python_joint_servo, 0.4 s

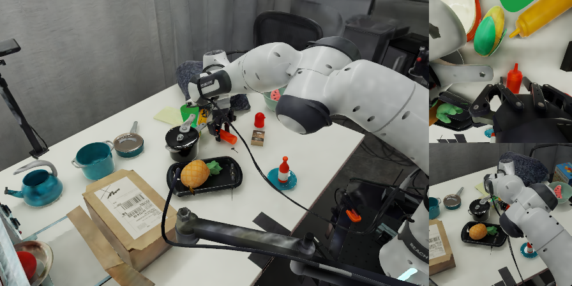R joints 14 68 -37 -67 36 118 152, 715 -128 13, -11 -3 -99, 7 -100 3, 59. Camera 109 588 747, 52 -57 -64, -74 -67 0
arm.servo_j([0.247, 1.188, -0.645, -1.165, 0.636, 2.058, 2.655])
arm.gripper.move(0.059)

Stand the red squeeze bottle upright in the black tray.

arm.servo_j([0.252, 1.184, -0.646, -1.172, 0.640, 2.067, 2.650])
arm.gripper.move(0.058)
